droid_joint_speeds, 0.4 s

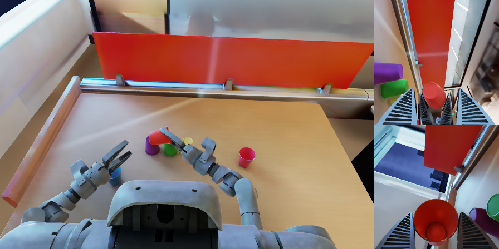R joints -56 -1 0 -94 63 -47 25, 550 65 191, 62 79 3, 26 -16 -95, 85. L joints 73 20 -24 -91 -87 55 -38, 474 223 186, 78 -62 10, -14 -1 99, 79. Camera -84 -17 959, 68 0 -74, 3 -100 3

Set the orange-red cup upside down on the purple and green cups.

[-0.06, 0.22, 0.13, 0.09, 0.23, -0.03, -0.07, 0.34, -0.06, -0.25, 0.19, -0.21, 0.03, -0.15, 0.30, 0.34]
